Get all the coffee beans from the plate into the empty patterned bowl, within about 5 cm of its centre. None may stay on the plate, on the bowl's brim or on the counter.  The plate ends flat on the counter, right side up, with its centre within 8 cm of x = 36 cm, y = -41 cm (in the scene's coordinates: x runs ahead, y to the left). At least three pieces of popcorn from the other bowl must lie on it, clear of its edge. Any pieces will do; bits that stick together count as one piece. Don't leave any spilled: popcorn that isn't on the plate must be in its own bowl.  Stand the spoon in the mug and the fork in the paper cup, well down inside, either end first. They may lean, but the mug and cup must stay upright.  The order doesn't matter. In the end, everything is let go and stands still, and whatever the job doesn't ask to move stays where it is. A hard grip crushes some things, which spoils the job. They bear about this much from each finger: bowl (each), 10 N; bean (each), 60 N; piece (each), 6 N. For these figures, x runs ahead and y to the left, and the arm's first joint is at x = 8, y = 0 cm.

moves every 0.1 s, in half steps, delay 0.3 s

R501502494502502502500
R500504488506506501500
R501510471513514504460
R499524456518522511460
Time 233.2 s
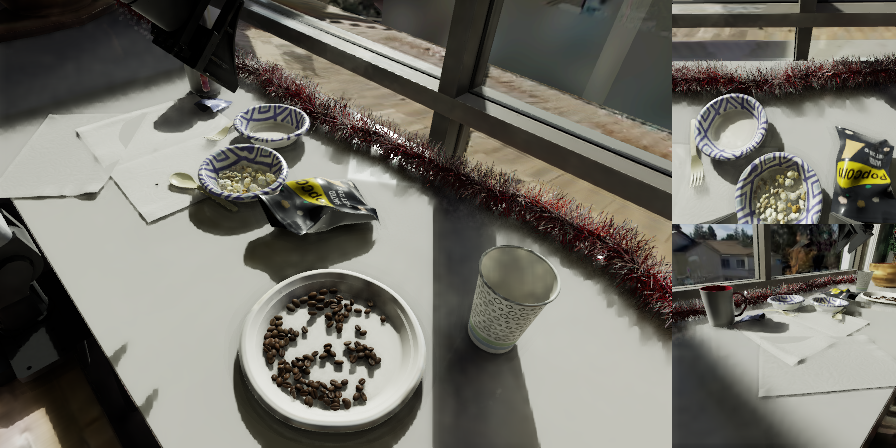C542 R458565401554568550568499427074

R496548440523528518466
R494558438528530524488
R491562435531532527506
R490558439535532527500
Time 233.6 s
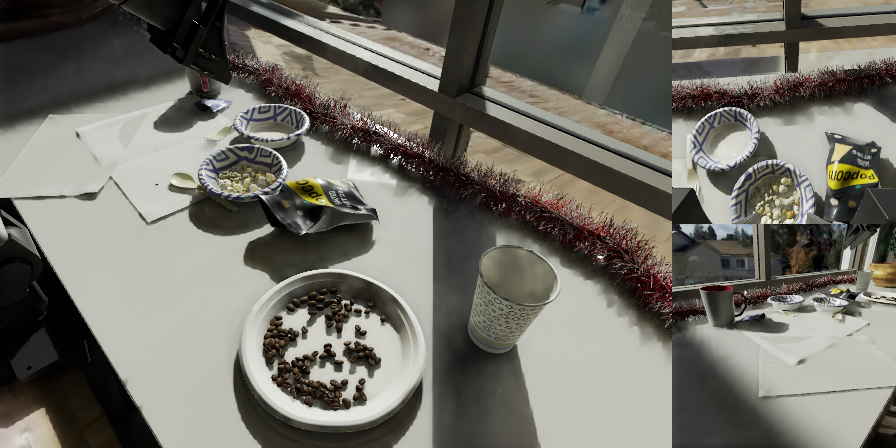C542 R460562396560561551562504422028

R488558441537532526500
R487558443537530526500
R487558445537530526500
R487558447539528526500
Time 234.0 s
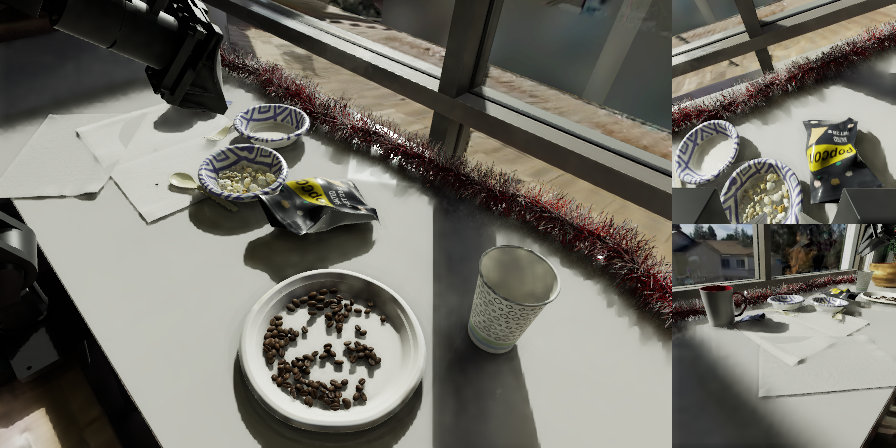C542 R462567383567556548545521413025

R487558447541528528500
R487558447541528528500
R488556449543528525500
R488554451542526523500
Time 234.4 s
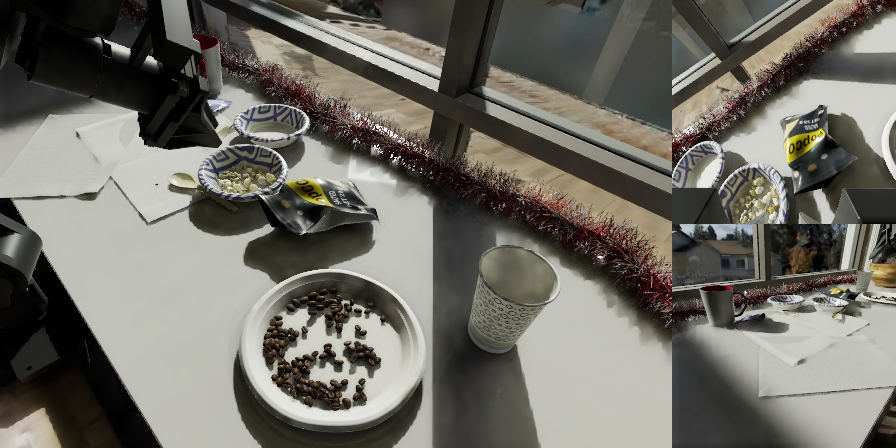C542 R462572371573552544525540412025

R488554451544526523500
R490552453544526523500
R490552453546526523500
R490550453546528523500
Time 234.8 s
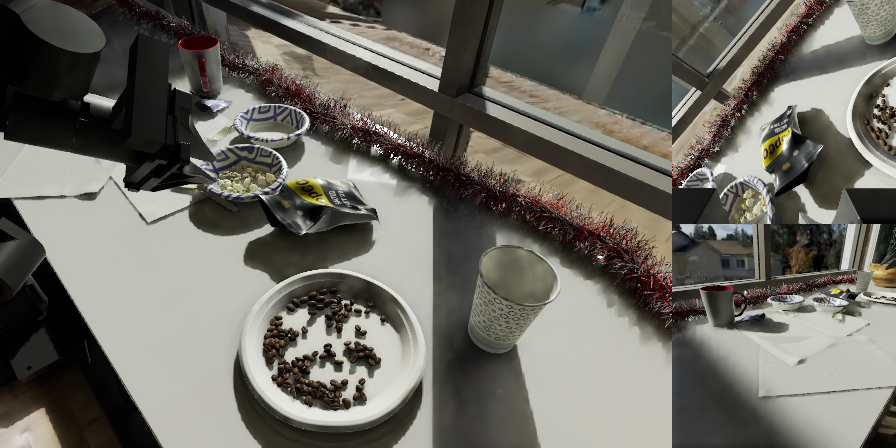C542 R463576359578549539505557418025

R490554453548528522500
R492556453548528522500
R492558451550528522500
R494556450550528522500
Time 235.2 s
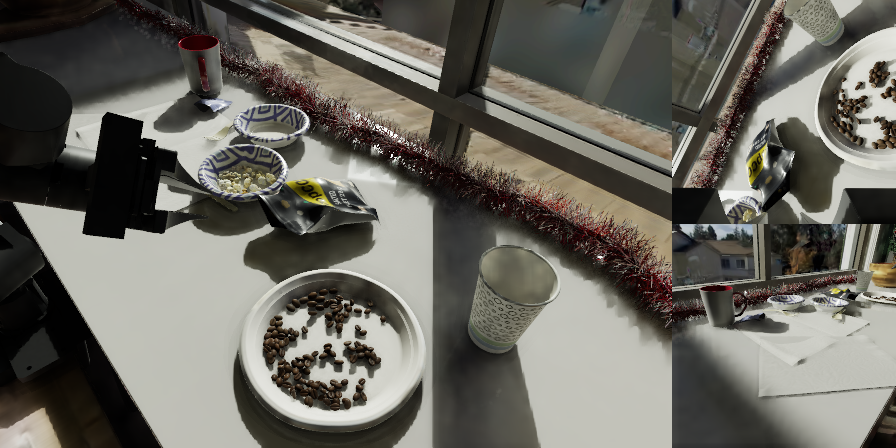C542 R463580347582547532487571431025

R494556450550530522500
R494554452550530520500
R492558453548530520500
R493560457546526519500
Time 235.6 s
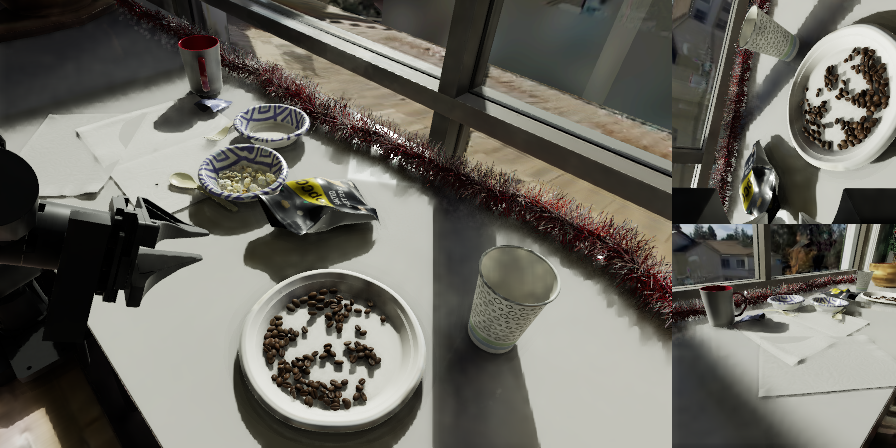C542 R464585336585546526471581450025

R492554473539520516500
R491552483531512513500
R490550489526508510500
R490552489522506511500
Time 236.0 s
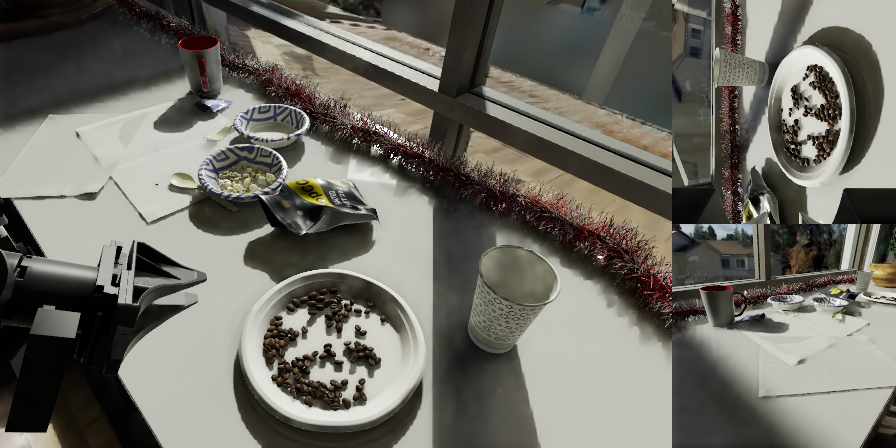C542 R465590325586547520460586470025

R489552494522506511500
R488546498520504509500
R487540504517504507500
R487540508515502508500
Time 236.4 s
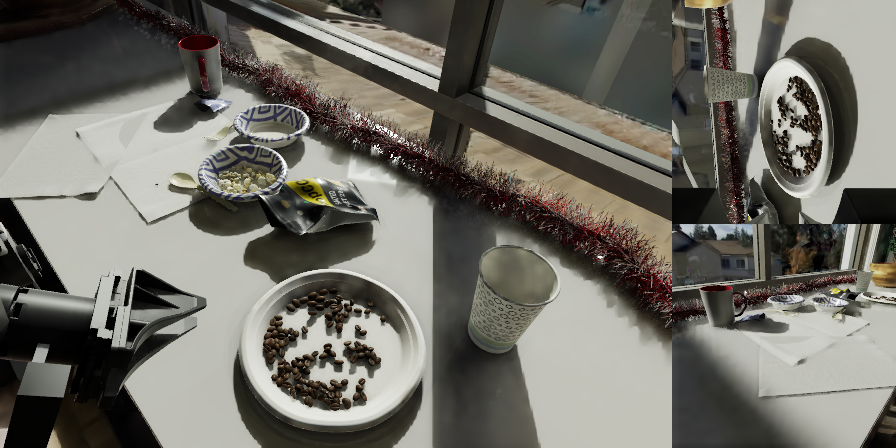C542 R465593320586547518457587478025

R489542508515502508500
R488546504515502508500
R487548504515502508500
R485542509515500508500
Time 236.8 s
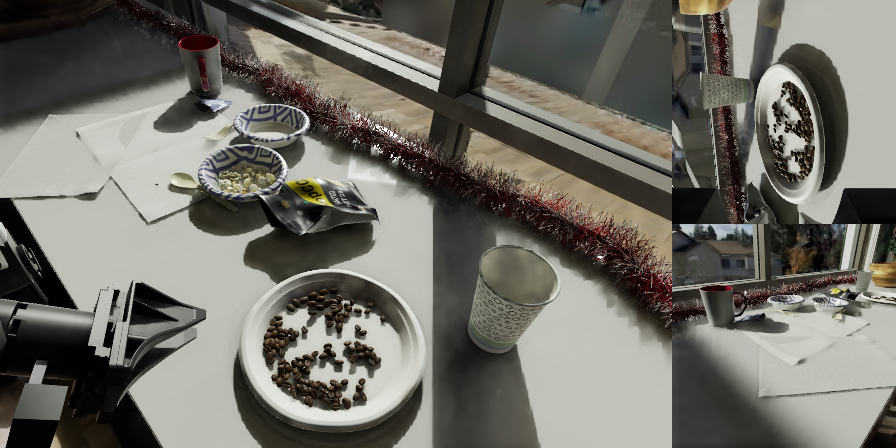C542 R465595319586547518456588480025

R486536514513500508500
R486532514511500508500
R486530514511500508500
R486530516511500508500
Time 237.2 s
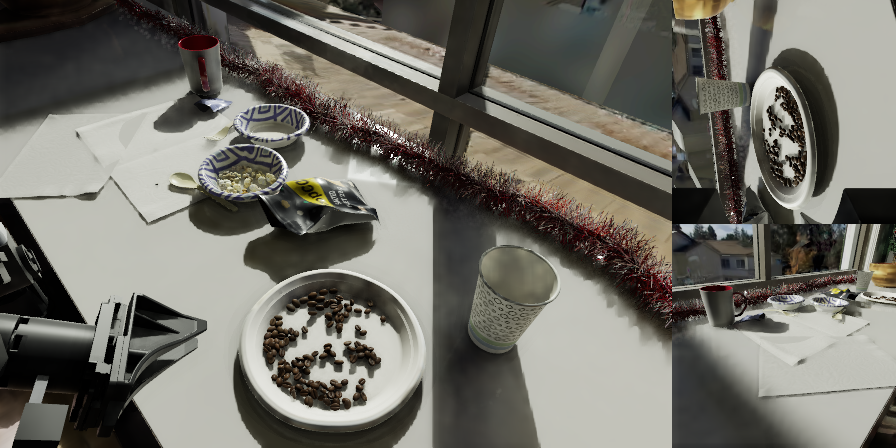C542 R465597317586547518456588482025

R486530514511500506500
R490526512511500506500
R493518507507500505500
R497506505
R498502502
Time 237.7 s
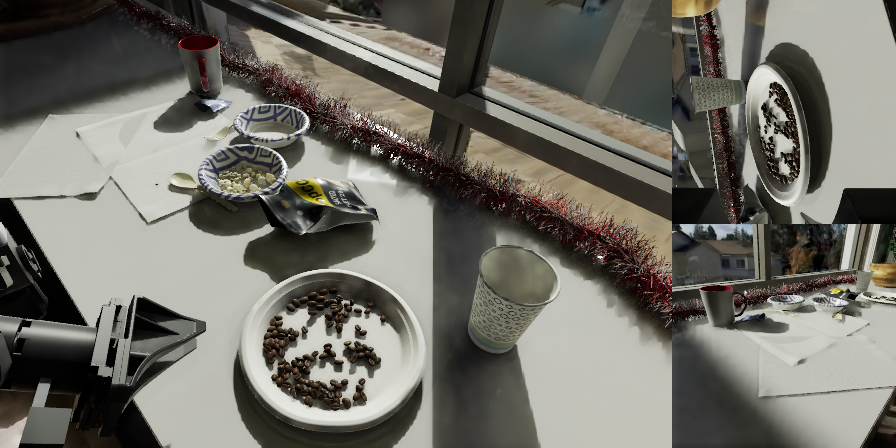C542 R464601318585549520454587485025

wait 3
R502506500
R506514499
R514530500
R522544498
R529546501
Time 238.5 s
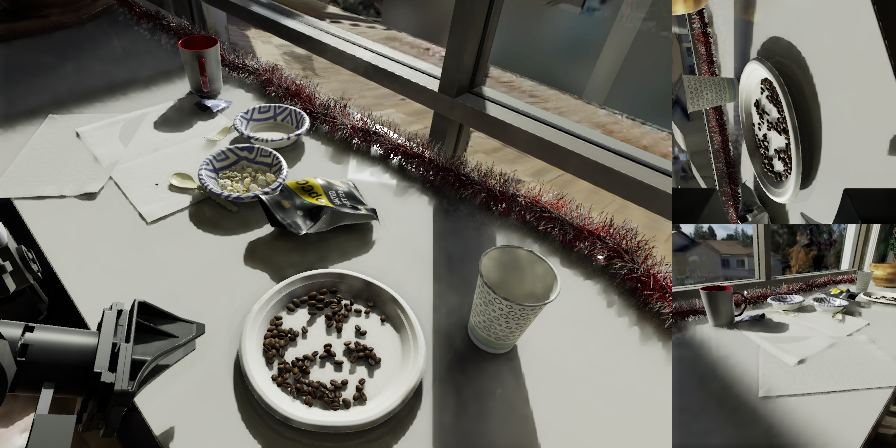C542 R464602319585549520453587486025

R533546505505502505500
R537532506505502505500
R540522508505504505500
R539512506503506506500
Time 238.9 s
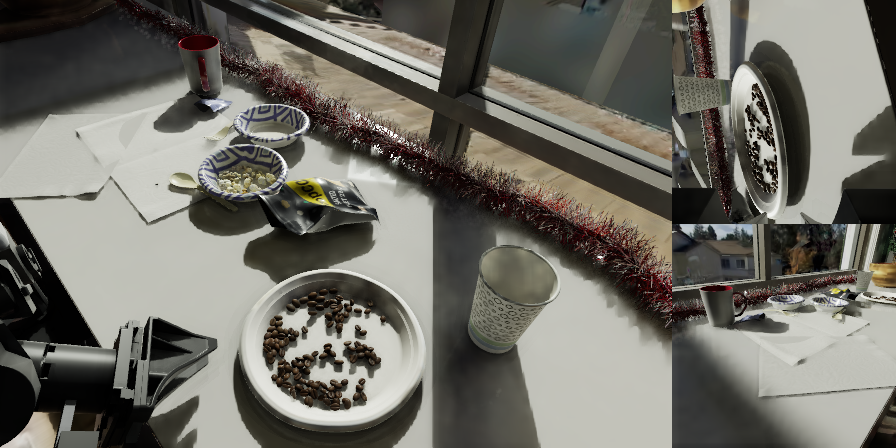C542 R467608318586547521455588484025

R537508504503508506500
R532504499503508504500
R530502497501508504500
R528500495500506502500
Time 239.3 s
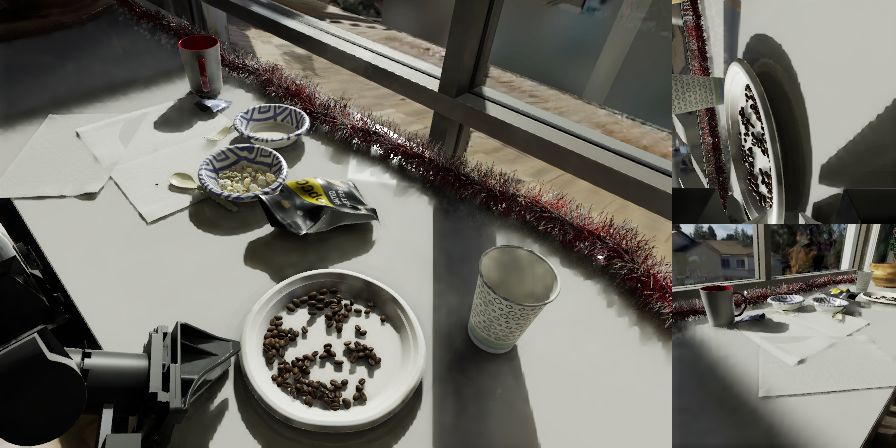C542 R473611320585548523455588484025

R530498495498506502500
R529498493498506502500
R531498493496506503500
R531498491496504501500
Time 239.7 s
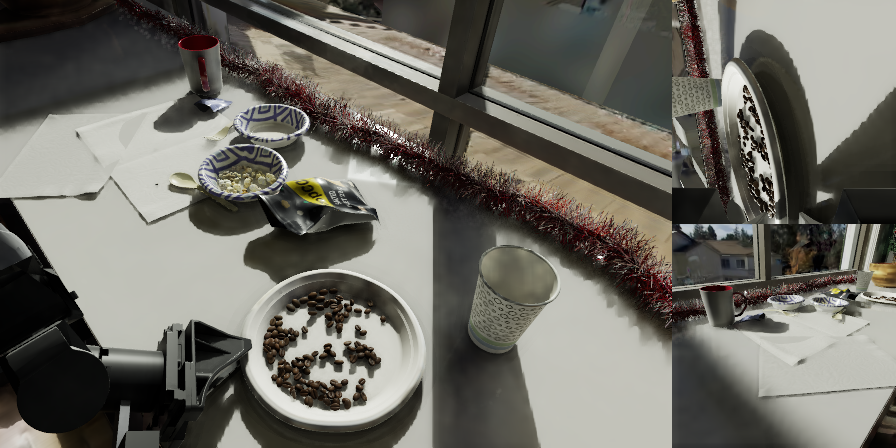C542 R475612322585548523454588486025

R529498489496504501500
R525498490496504501500
R522498488494504501500
R520498489494504501500
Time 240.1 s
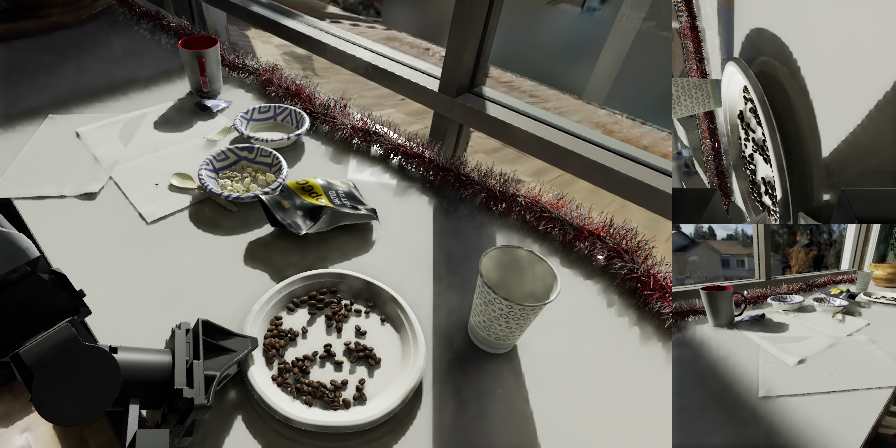C542 R477612322585548523454588487025

R520498489494504501500
R520498489494504501500
R516498489494504501500
R510498488496506501500
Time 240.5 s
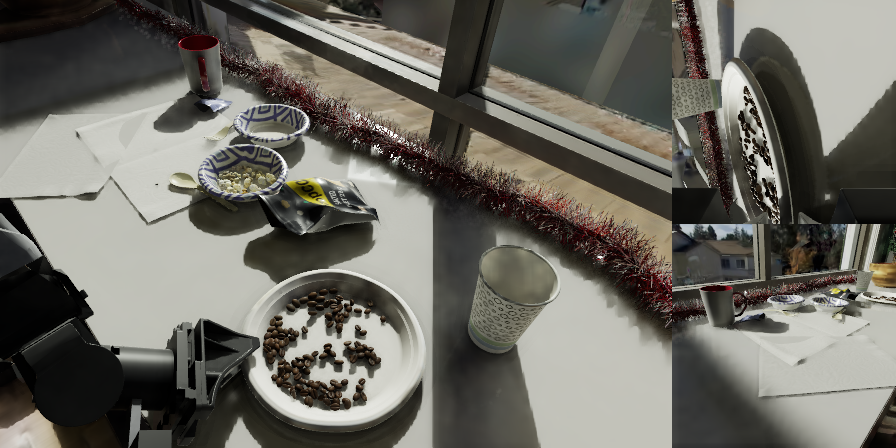C542 R477612322585548523454588487024

R507498491
R505498491
R503498493
R503498493
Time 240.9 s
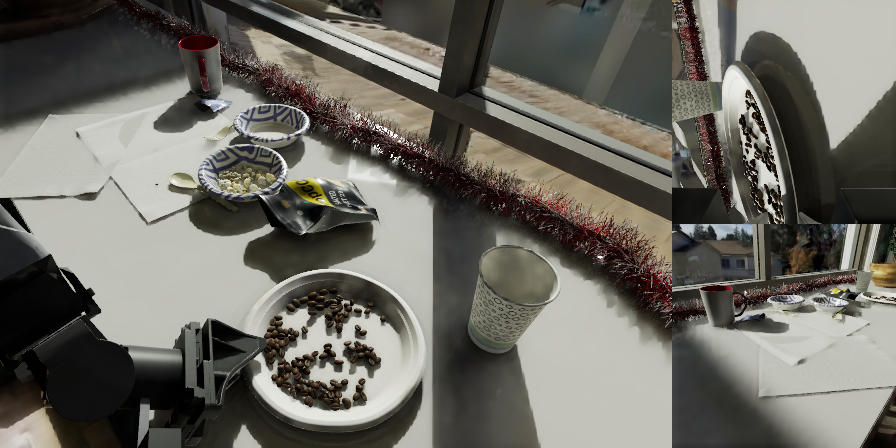C542 R479612322584549522453587486024

R501498496
R502498498
hold
hold
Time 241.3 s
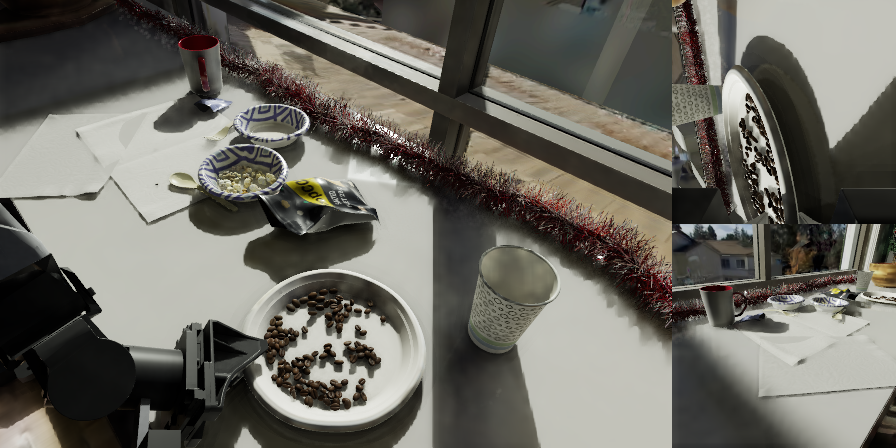C542 R480612321585549520452587487024

R500498500500498498495
R500498500500498498495
R498498502500498500491
R499496506502496498492
R499494506502496498495
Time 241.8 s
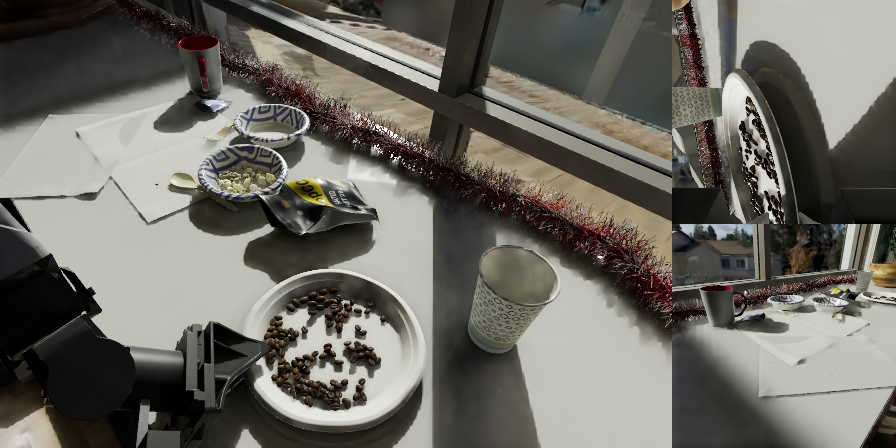C542 R480613321585550519452587486020

R497494507502496498495
R499494506502496498495
R497496507502496498495
R497498507502498500495
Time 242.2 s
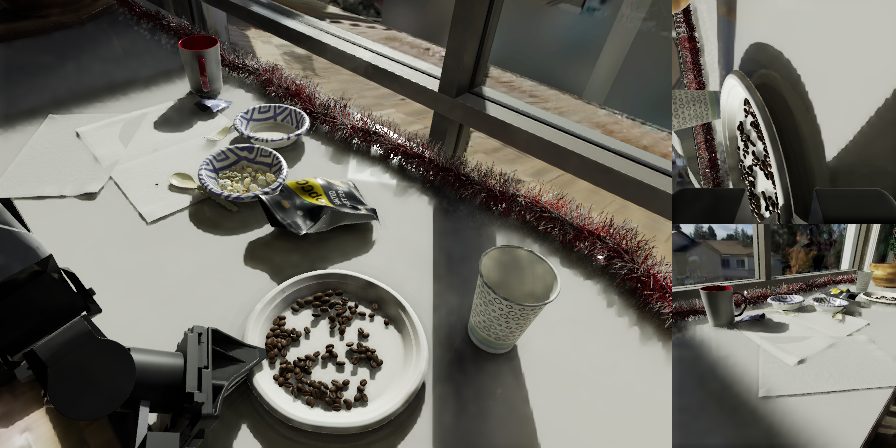C542 R480613320585550518452587486008

R497498507502498500495
R497498507502498500505
R497498505
R497498505
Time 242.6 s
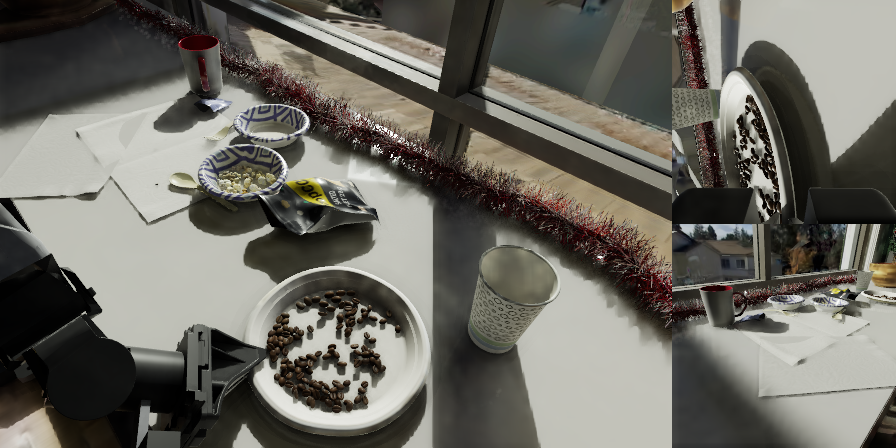C542 R480612320585549519453587486005

hold
hold
hold
hold
R498494500500500500490
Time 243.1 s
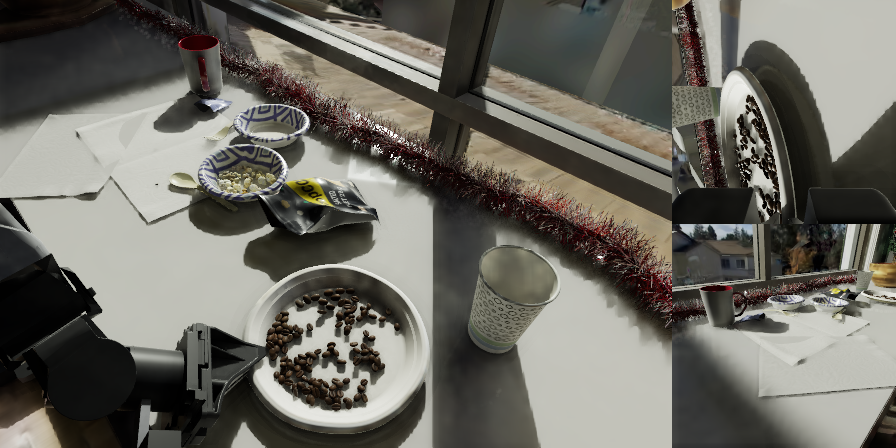C542 R480612321585549520453587486005

R498490500
R500470498
R501448496497500496495
R507416493495500493495
R514392488492500489495
R520380499490498487495
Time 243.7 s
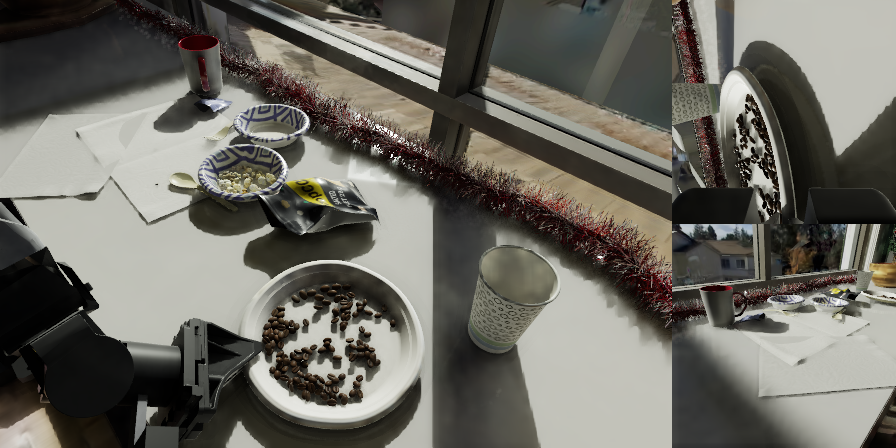C542 R478610323583552522450586489005

R522384511490494489495
R524408535492490491495
R527428552493486493495
R522450549495490495495
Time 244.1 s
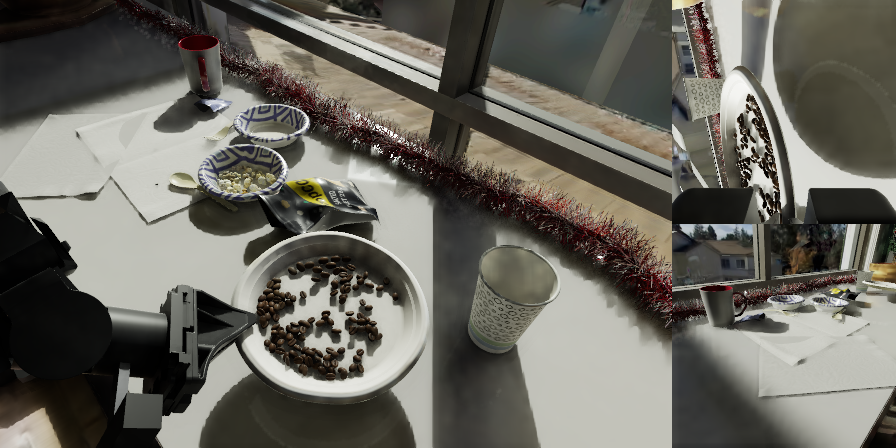C542 R478597323583551522451586487005

R523464551495490495495
R524470557493490495495
R525472565493488495495
R525474567490488491495
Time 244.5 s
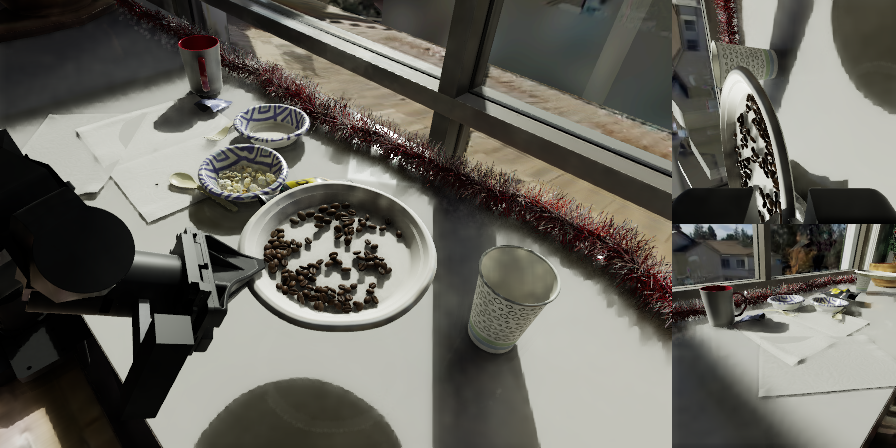C542 R481587334582548531456587480005

R527478566490488489495
R527482568490486489495
R524488571490486491495
R526492571488486490495
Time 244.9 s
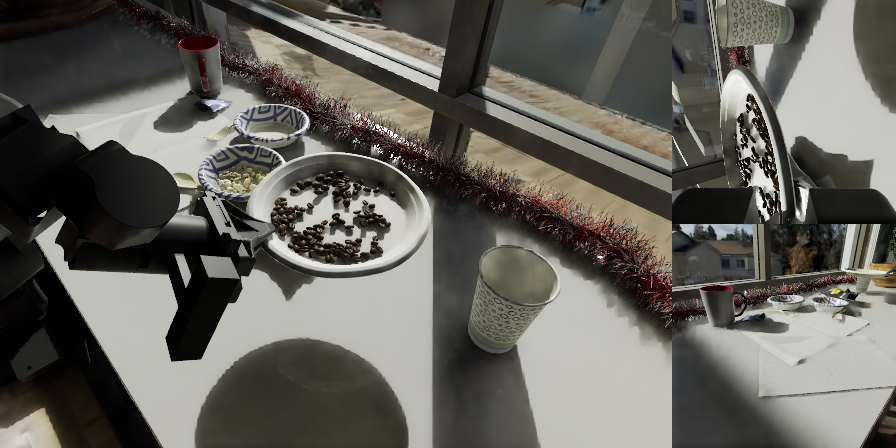C542 R482585349578548541461588472005

R528494570488488490495
R530498570490488491495
R532504572491488493495
R534502573491488493495
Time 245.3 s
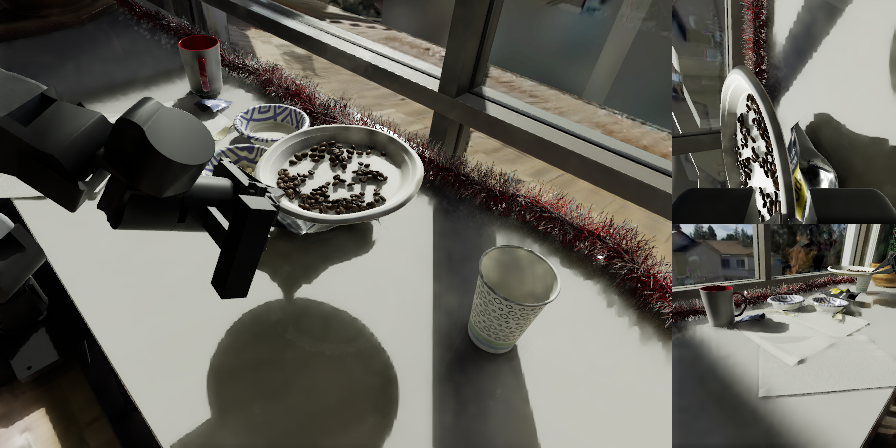C542 R483584361574546549469588464005

R535498575490488491495
R535496575490486489495
R537496575488486490495
R535500575488486490495
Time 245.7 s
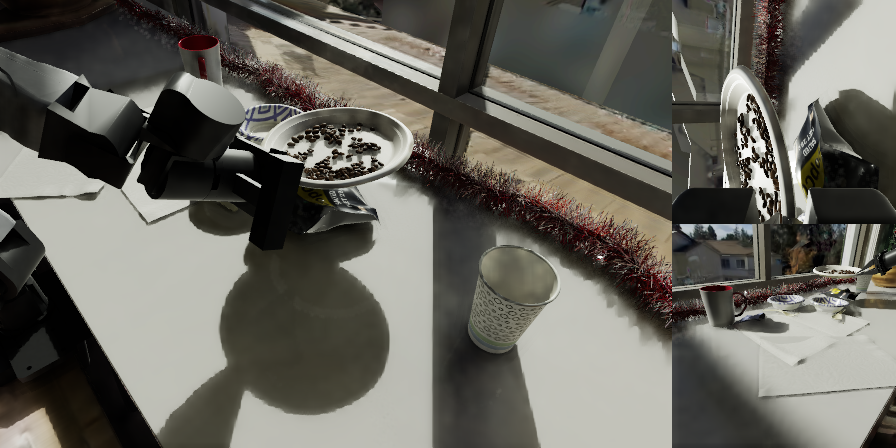C542 R484585376569546557477587457005

R535500577488486488495
R534500573490486487495
R533500551490492489495
R533498541492494489495
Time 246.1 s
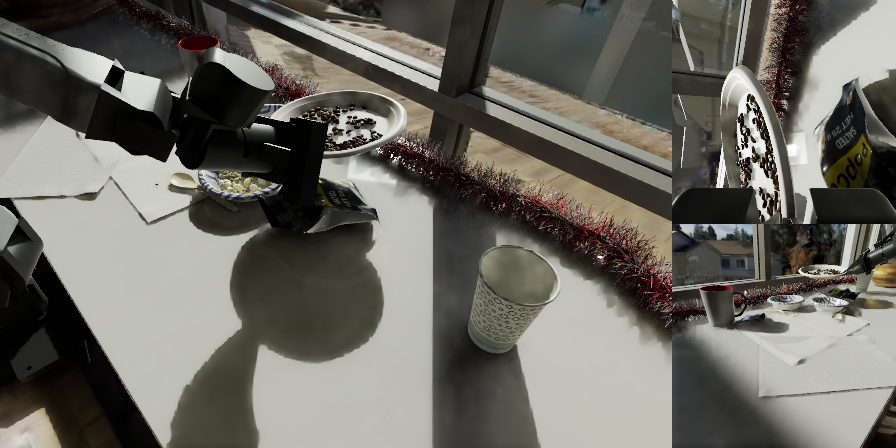C542 R486585390562546563486586451005

R532498535492496489495
R531500538492496491495
R528500534492496491495
R527500528494498491495
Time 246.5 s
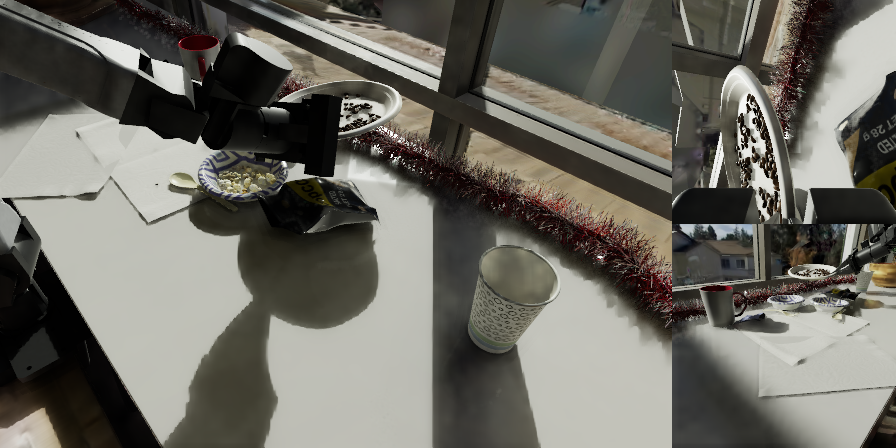C542 R487585400558546567493585448005

R526502522495500493495
R525502514495502495495
R527500516495502495495
R525500516495500493495
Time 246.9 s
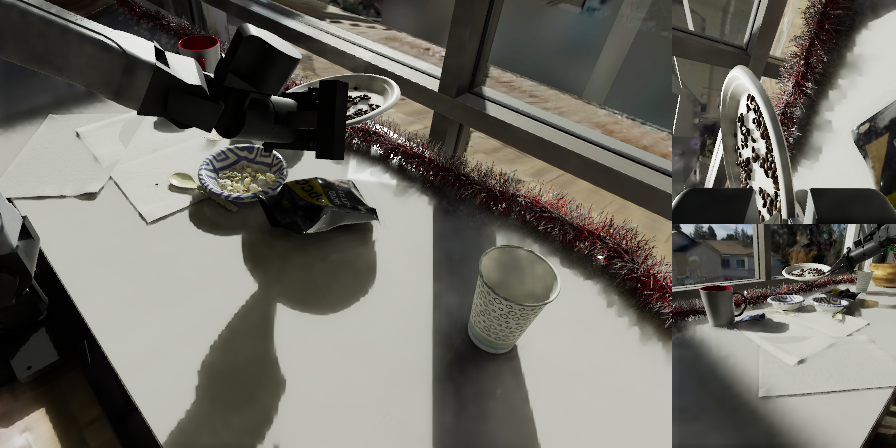C542 R488585405555546569498584446005

R524502520495500495495
R521506519495500495495
R522506513
R521506507497504496495
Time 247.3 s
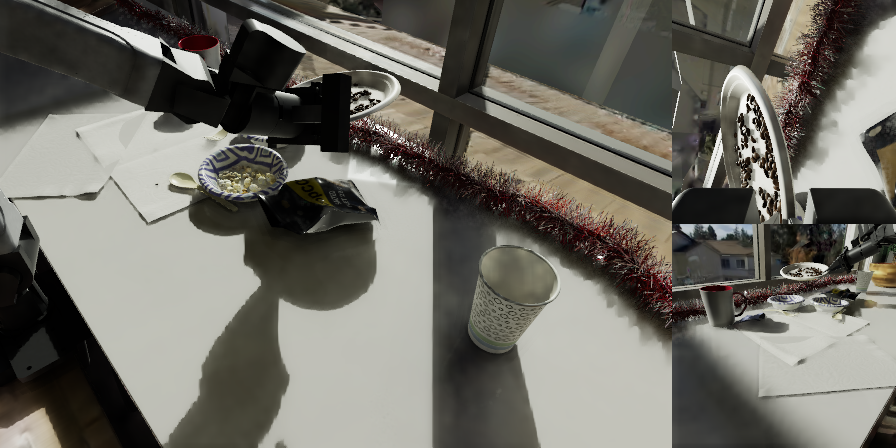C542 R489585407555546570500584445005

R523504504497504496495
R523502504497504496495
R523502504497504496495
R523502504497504496495
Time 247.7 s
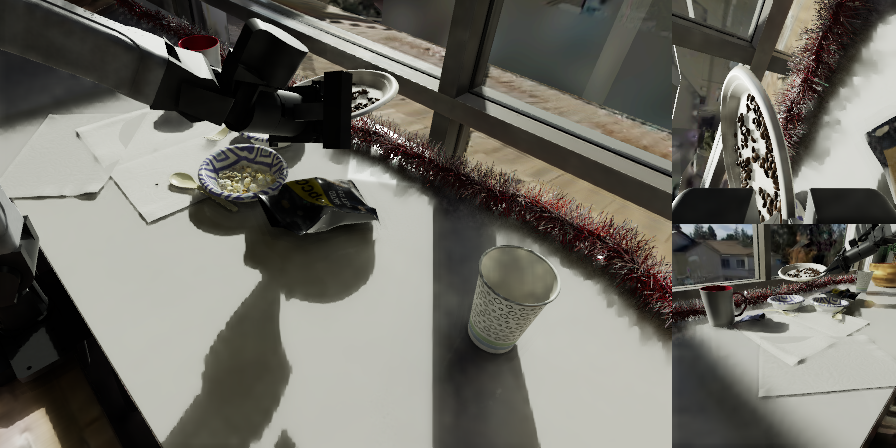C542 R488585409553546571501583445005

R519502503
R512500502
R506498501
R502498502
R500498502
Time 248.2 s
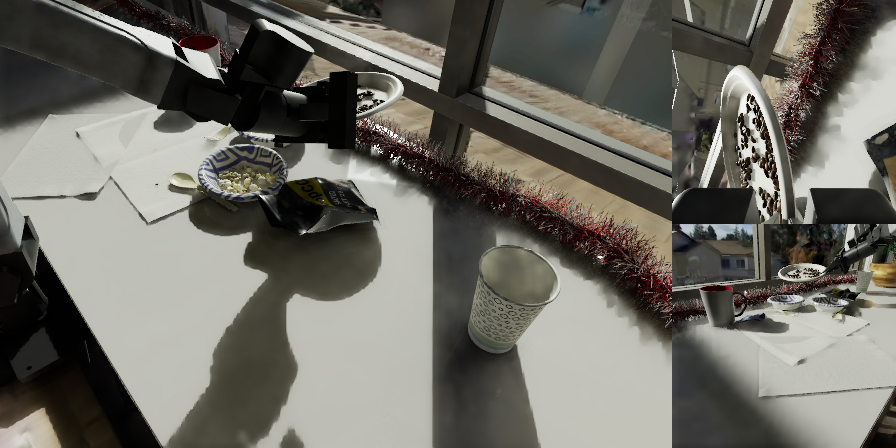C542 R491586409555547569501583444005

hold
hold
hold
hold
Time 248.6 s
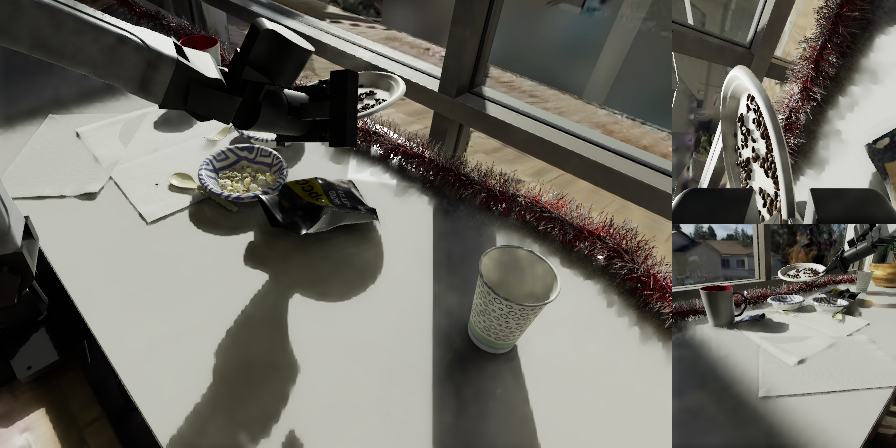C542 R491586409555546569501582443005

R498500500498500498495
R494502501497500496495
R488502502492502489495
R480502503487502484495
R470506501482504479495
R461508496478504475495
R462506492478506475495
R468508489480506477495
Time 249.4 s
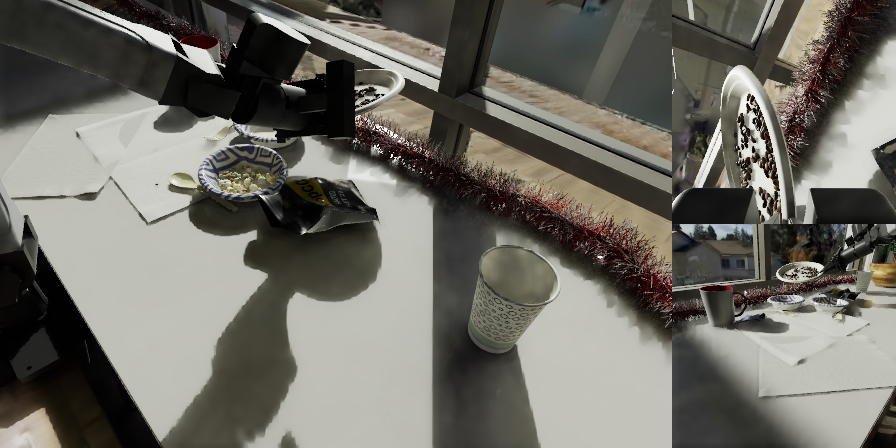C542 R491586412558546568506580441005

R477510485483506481495
R481512483485506484495
R483512483488506486495
R481510485490504487495
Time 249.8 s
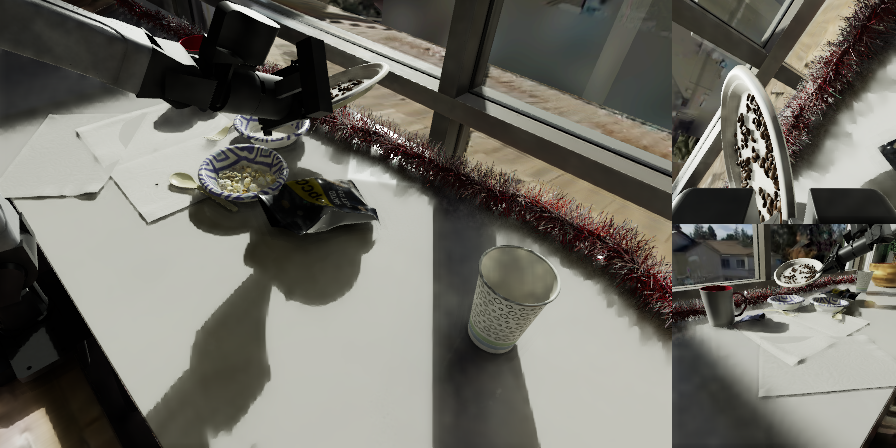C542 R486585414563544564517573434005

R481510485490504489495
R481508485490502489495
R479508485490502489495
R480506487492502489495
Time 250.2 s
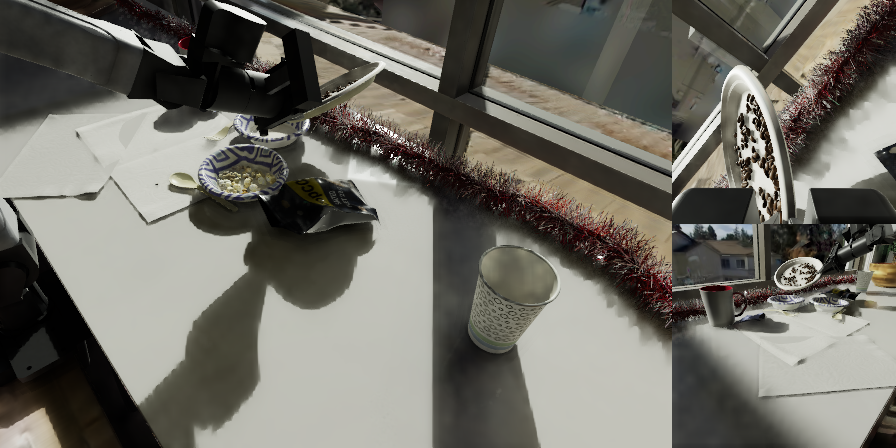C542 R485586414567542561521568430005

R480506487492502489495
R480506487492502489495
R480506487492502489495
R480504487492502489495
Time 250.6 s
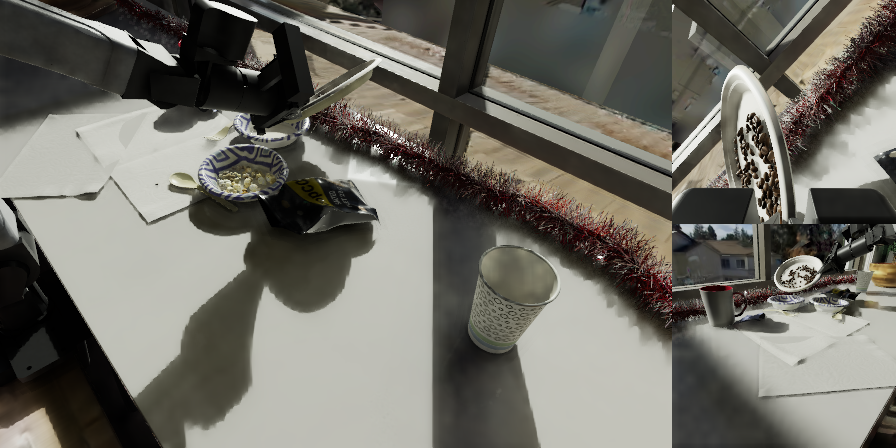C542 R484585415570540559525564427005

R480504487490502489495
R479504485490504489495
R479504485492504489495
R479504485492504489495
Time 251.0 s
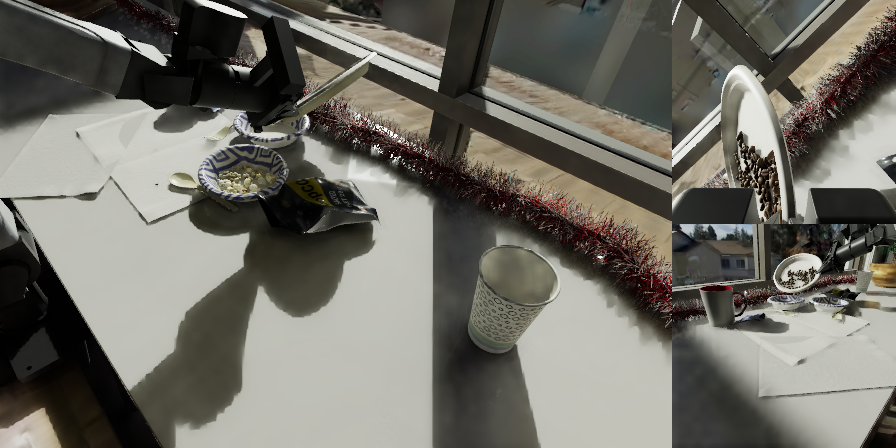C542 R483585416572537558529560426005

R481506485492502491495
R481506485490502491495
R479506485490502489495
R477504485492502489495
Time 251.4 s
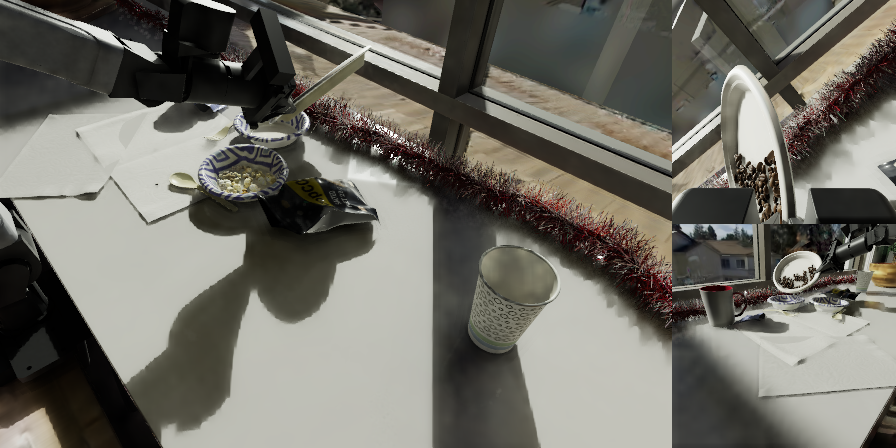C542 R482584416575534557533556424005

R477504485492502489495
R479506485490504489495
R479506485490504489495
R479506485490504487495
